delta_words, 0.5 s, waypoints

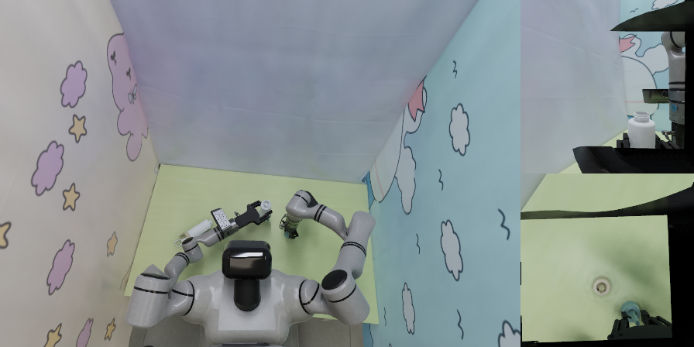R 150 1283 402, 0 100 0, 51 0 -86, 27. L 48 1161 465, 86 0 51, 51 1 -86, 42. Camera 1316, 2 88 47, 100 -2 0

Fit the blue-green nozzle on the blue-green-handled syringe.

R close 27 L right 0 tipaway 0 close 42
